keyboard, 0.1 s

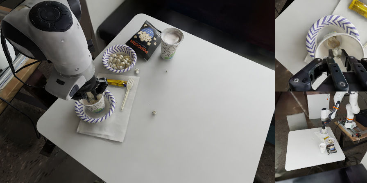R -155 554 259, -2 100 1, 94 1 33, 22. Camera 653, 1 89 46, 100 -1 0

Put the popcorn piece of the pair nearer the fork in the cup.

-
